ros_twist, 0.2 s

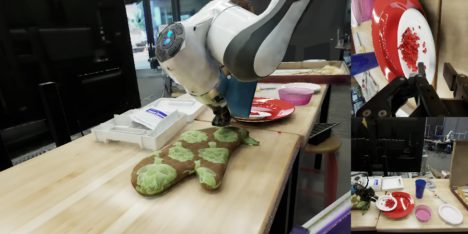R 369 137 57, 28 -73 -62, -22 58 -78, 32. Camera -78 585 270, 82 -47 -32, -52 -85 -9

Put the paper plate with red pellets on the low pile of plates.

twist: {linear: {x: 0.009, y: -0.031, z: -0.025}, angular: {x: -0.04, y: 0.00, z: -0.01}}
gripper: {position: 0.032}
